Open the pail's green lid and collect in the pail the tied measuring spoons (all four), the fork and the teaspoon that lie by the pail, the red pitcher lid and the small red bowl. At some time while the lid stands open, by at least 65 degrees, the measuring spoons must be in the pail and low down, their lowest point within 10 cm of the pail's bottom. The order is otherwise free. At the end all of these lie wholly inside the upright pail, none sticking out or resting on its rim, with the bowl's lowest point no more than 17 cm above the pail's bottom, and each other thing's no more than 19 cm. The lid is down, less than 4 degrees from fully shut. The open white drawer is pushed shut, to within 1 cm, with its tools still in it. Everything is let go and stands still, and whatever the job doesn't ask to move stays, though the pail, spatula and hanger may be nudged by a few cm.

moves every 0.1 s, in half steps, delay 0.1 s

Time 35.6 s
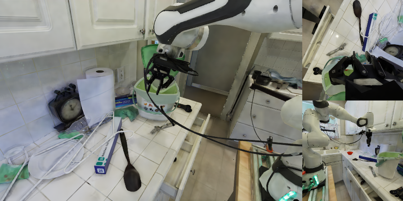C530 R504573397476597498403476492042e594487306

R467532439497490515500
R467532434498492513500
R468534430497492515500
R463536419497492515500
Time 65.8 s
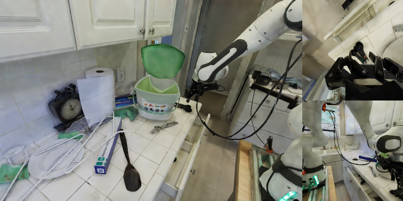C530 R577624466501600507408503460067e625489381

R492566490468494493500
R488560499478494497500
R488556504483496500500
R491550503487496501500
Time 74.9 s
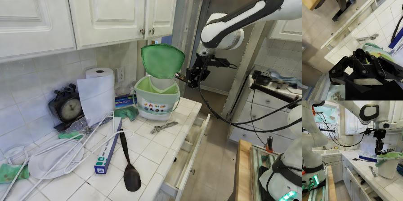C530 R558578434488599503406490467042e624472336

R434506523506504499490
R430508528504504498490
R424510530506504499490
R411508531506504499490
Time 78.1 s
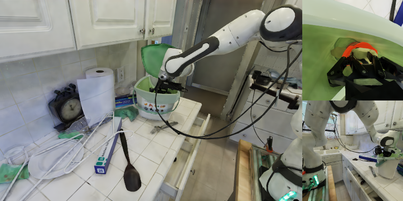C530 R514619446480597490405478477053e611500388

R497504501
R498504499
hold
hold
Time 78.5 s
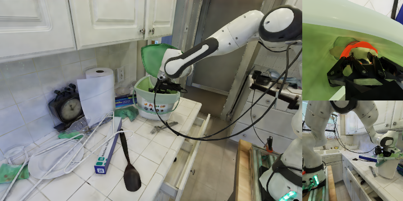C530 R513619446480598492405479477053e610501388

hold
hold
R503474499
R503450499
R507412497502502497500
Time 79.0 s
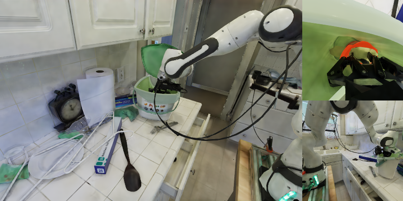C530 R513619447480598492405479477053e610500388

R514380490504504493500
R528354480508508488500
R537342474510512485500
R546342468514512483494
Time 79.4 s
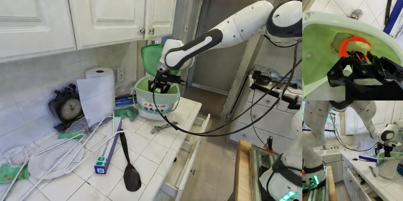C530 R512604449481598498404481479053e611494382

R551350464515514481494
R551380464512512482494
R547406467510510482500
R541446472505506486500
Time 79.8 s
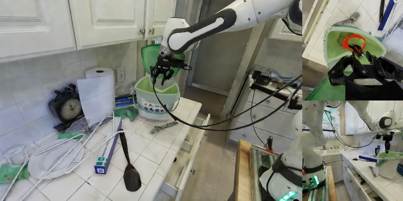C530 R515580447487599508402489484046e613485370

R535478478502502489500
R530498481498500492500
R527506485498500492500
R525504485497500493500
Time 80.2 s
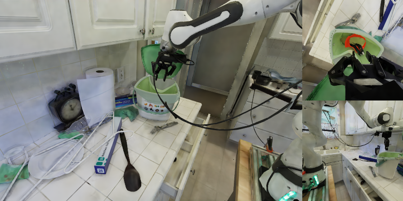C530 R517577446489599510402491485045e614482366

R522502486497500493500
R518498488
R514496490
R509496494
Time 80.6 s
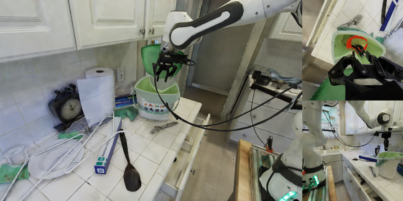C530 R519578445492599509401493485045e614482366

R505498496
hold
hold
hold
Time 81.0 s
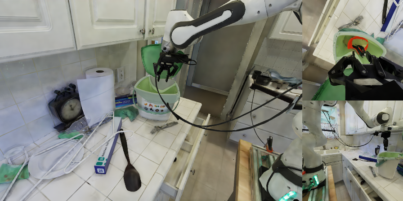C530 R520577444493599509401494485045e615481365

hold
R496500502
R496500499
R496500499
R496500499
R496500499
R491502484499508502500
R489504471499516502500
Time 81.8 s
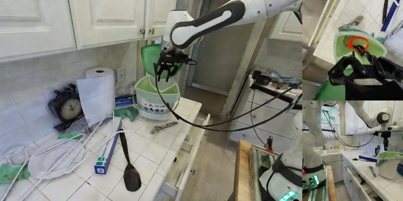C530 R520577445493599509401494486045e615481364

R484508448498530499500
R482510430498540499500
R481508417499548497500
R485506412501550496500
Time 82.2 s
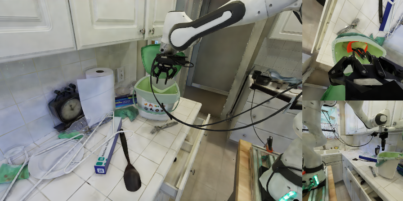C530 R517579438494599508400494501045e614481363

R489506413501552496500
R494508416502552494500
R495514422502554494500
R496520425502554494500
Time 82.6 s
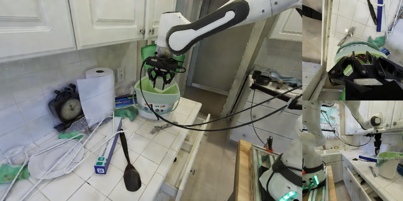C530 R513581425497600507404495527045e613479358

R497532430502552494500
R496542435502552494500
R498558446502550494500
R497572454502548494500
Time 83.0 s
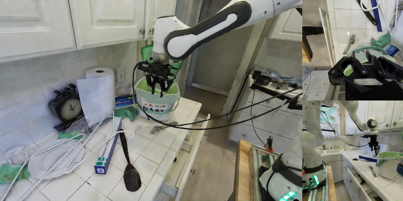C530 R512585413501600506414498552045e611479356

R495566472502536497500
R490578486503530499500
R487588498503528502500
R487600501503528502500
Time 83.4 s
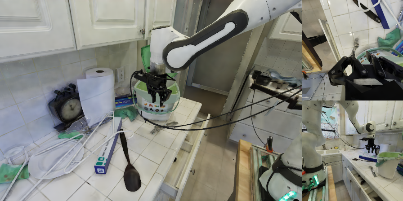C530 R513596407505600504428501569045e609481358

R486578503503520502500
R485576504503516502500
R484570506503514502500
R484568506503514502500
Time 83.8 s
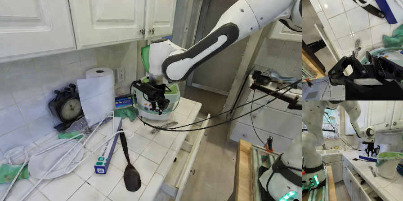C530 R513606407506600503435502576045e606484363

R485564504503512502500
R483556503503510502500
R482546505505508503500
R482538505505506503500
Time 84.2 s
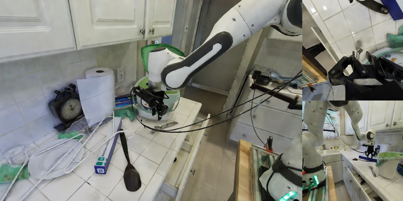C530 R513615407507600502440503580045e603487366

R484532506505504503500
R484530506505504503500
R484530506505504503500
R484530506505504503500
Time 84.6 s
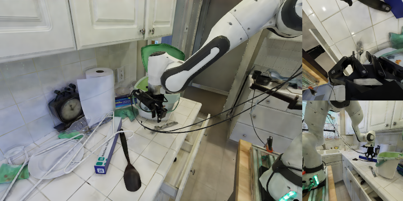C530 R513618407507600502443503582045e601488368

R484528506505502503500
R484522506
R484518506
R484512506
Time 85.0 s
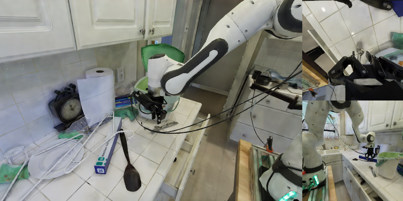C530 R513621407507600502444503583045e601489368

R484510506
R484510506
R484510506
R485510504
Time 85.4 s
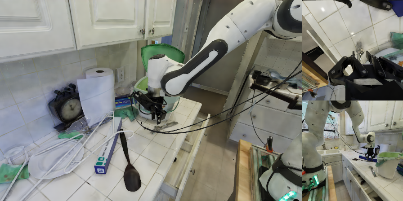C530 R513621407506600503444501583045e600490369

R489508502
R493504503
R495500504
R498498503
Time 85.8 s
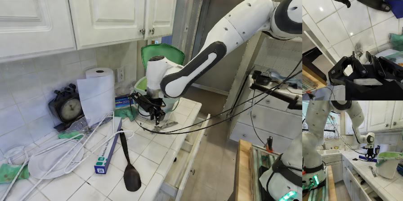C530 R511622407506600504443500582045e599490369

hold
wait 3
R503522499
R503542499
R503564499
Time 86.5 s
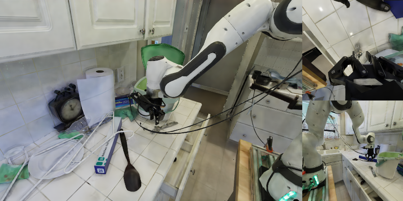C530 R511624408506600504443500582045e598491370

R500578500
R498580499
R497574501
R496564502
